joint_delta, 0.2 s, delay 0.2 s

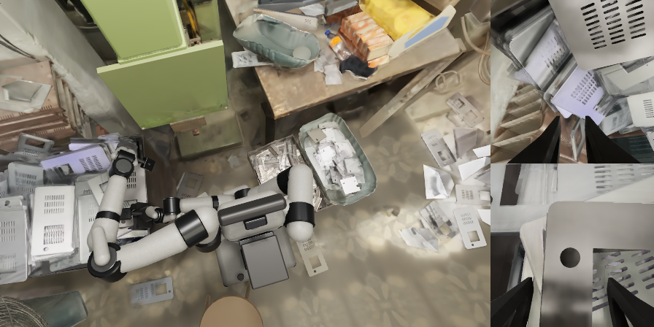R joints 16 -35 -88 -72 -6 53 -5, 141 471 72, 2 83 -55, 100 -7 -7, 60. L joints -76 98 -75 -123 -35 -4 -67, 359 418 212, 26 42 -87, -86 51 -1, 19. Camera -88 42 1302, 27 -7 -96, -26 -97 0

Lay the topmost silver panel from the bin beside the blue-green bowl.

R500500500500500500497498 L500500500500500500500501
